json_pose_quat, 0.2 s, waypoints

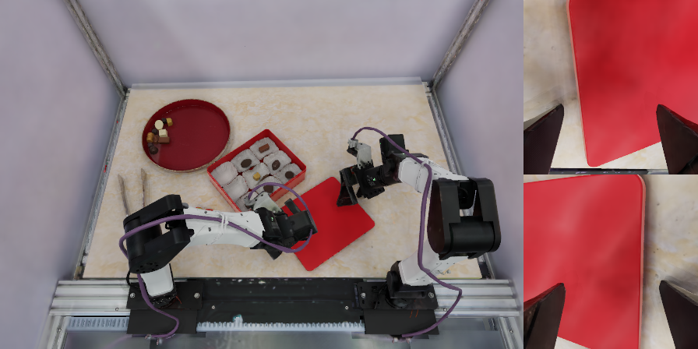R 278 -214 36, 20 57 -80, 49 -76 -42, 88. L 160 -39 36, 50 -14 -86, 49 -77 41, 89. Camera -158 16 959, 49 3 -87, 1 -100 -3
{"right": {"position": [0.278, -0.214, 0.036], "rotation": [0.269, -0.923, -0.215, -0.172], "gripper": 0.088}, "left": {"position": [0.160, -0.039, 0.036], "rotation": [0.153, 0.913, 0.306, 0.221], "gripper": 0.089}}

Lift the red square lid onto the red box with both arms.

{"right": {"position": [0.279, -0.211, 0.037], "rotation": [0.276, -0.919, -0.219, -0.177], "gripper": 0.089}, "left": {"position": [0.161, -0.039, 0.036], "rotation": [0.155, 0.912, 0.312, 0.217]}}
